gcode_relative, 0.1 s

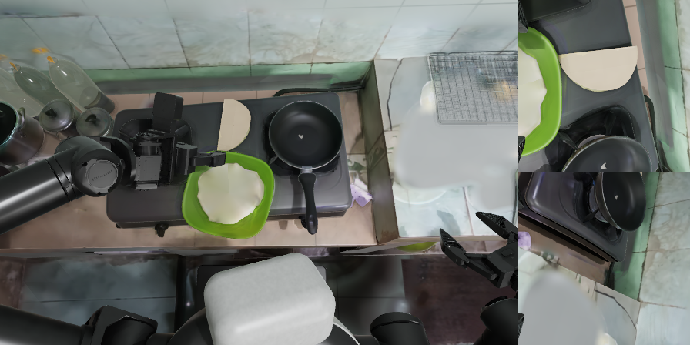R 268 -441 394, 74 33 -59, 40 -92 -2, 92. L 438 142 380, 42 -30 -86, -28 -94 19, 92. Camera 153 2 1193, 27 1 -96, 1 -100 -1

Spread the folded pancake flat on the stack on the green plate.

T2 G91 G1 X-0.7 Y-3.4 Z0.7 A0.4 B0.1 C-0.3 S92.4
